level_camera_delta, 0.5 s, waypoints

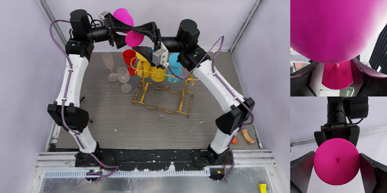R -47 470 516, -100 -6 -5, 5 -98 19, 75. L -66 472 553, 95 4 30, 1 -99 12, 45. Camera 965, -2 87 50, 100 2 0

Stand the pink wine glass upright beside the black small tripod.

R500499500500501500459 L500500501500499500455
